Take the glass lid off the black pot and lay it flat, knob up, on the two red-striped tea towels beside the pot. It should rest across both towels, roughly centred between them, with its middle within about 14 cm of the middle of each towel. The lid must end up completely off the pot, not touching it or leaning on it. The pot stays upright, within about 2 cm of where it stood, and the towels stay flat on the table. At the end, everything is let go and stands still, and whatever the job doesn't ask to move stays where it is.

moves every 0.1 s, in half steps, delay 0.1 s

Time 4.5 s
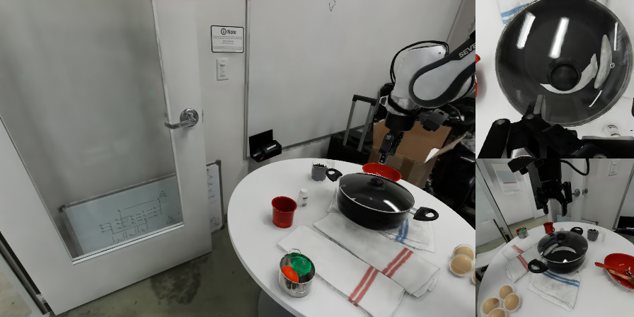C528 R628591417501600499427501432083e672453336

R499520518
R499514516
R499510516
R499504516
R499500516
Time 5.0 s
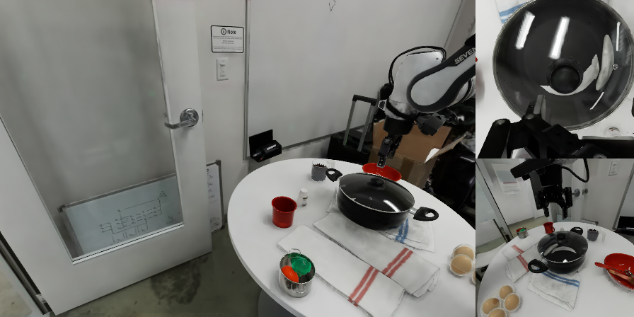C528 R628594417501600499427500432083e671455337

R499500516
R500500514
R500500512
R499502508
R499502504
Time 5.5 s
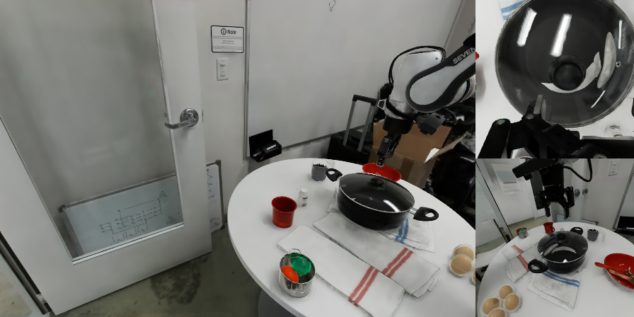C528 R628594419501600500428500431083e671455338

hold
hold
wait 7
R502520500
R507544503
R511572506
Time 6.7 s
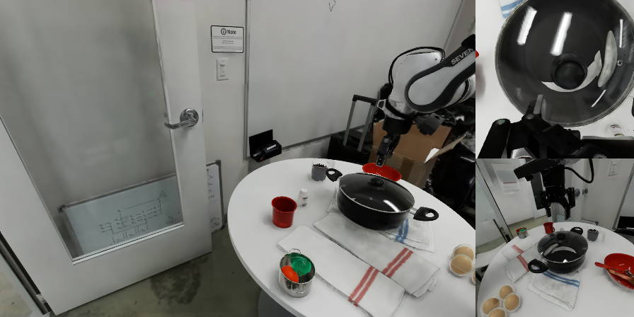C528 R628595419500600500428500431083e671456339

R516594510
R516582512
R512578514
R508570515
R504556514
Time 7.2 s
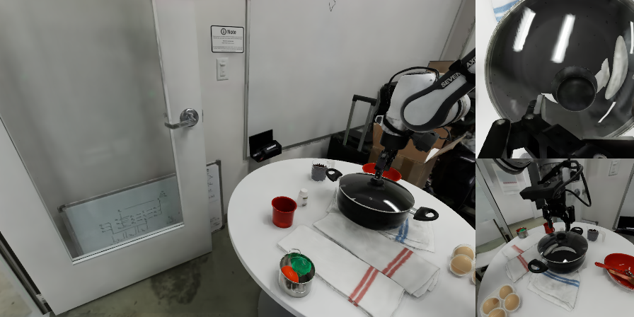C528 R629610419500600499427499431083e669464344

R504546514
R504528512502498500480
R504514512502498498480
R505506509502498498482
R505500509502498498492
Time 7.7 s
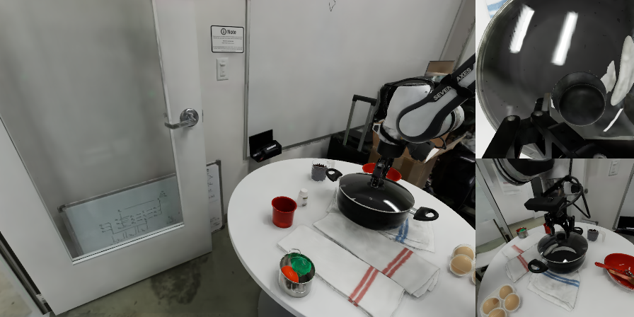C528 R629615420499600499428499431067e668468347

R507500507
R507502505
R507502503
R504502501
hold
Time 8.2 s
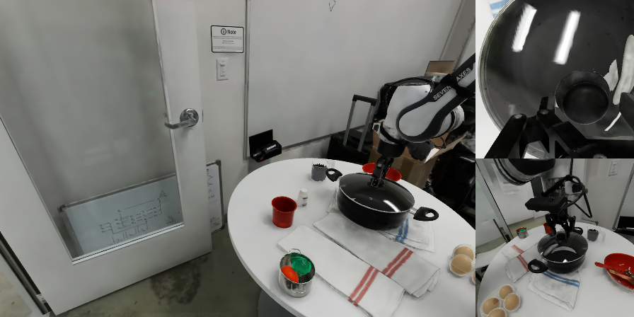C528 R630615421500600500428500431064e668468347

hold
hold
R500500500500500500460
R500500500500502500460
R500500500500502500460
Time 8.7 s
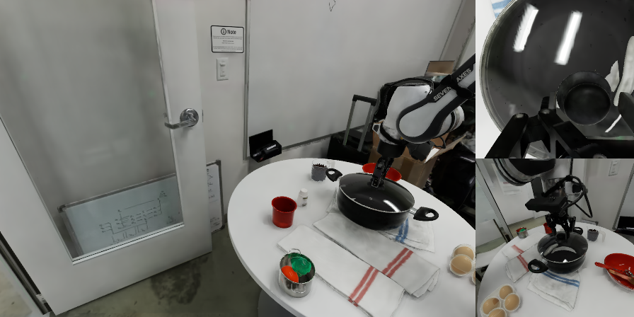C528 R630615421500600500428500430057e668469347

R500500500500502500460
R498500498500502500460
R498500498500502500460
R498500498500502500460
hold
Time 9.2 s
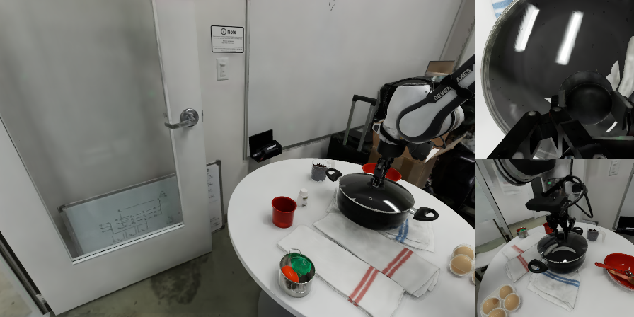C528 R630615421500600500428500430045e668469347

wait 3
R500476498
R500452498
R500422498
R500392498
R501396496
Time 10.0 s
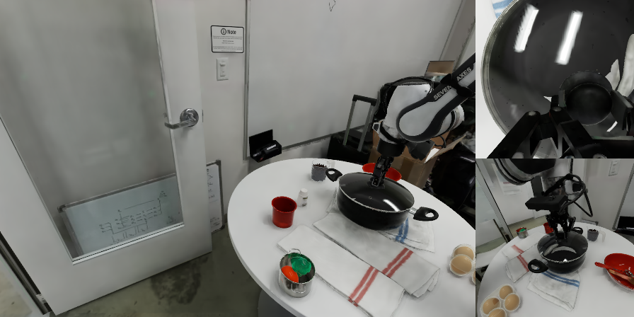C528 R630614421500600500428500431045e668468346

R503412491
R506438485
R509460480
R509472480
R508474485
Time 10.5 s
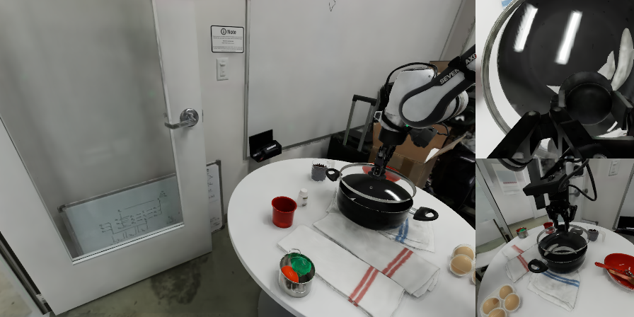C528 R629605422500600501428501431045e669462343

R505476491
R502482498
R500490500
hold
R501506504
